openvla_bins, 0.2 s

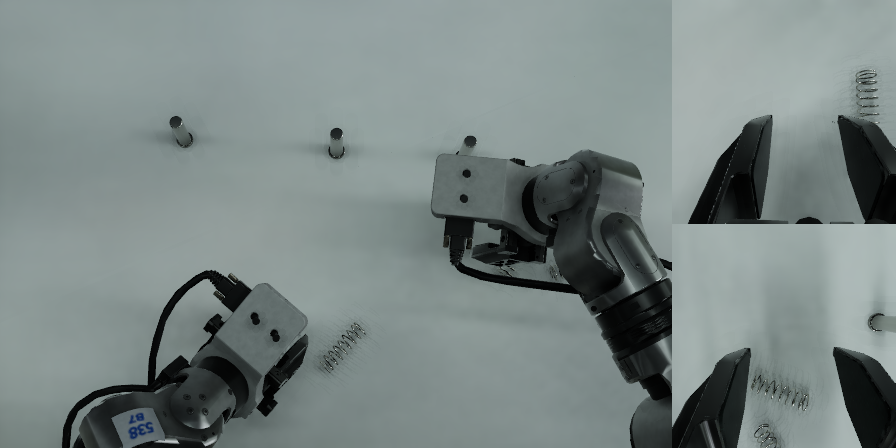R 128 0 920, -38 15 91, 13 -97 21, 47. L -47 91 917, 42 -35 84, 76 64 -11, 37. Camera 969, 0 -20 -98

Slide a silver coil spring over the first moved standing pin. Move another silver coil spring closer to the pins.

144 134 130 127 142 105 123 140 142 126 133 135 131 112
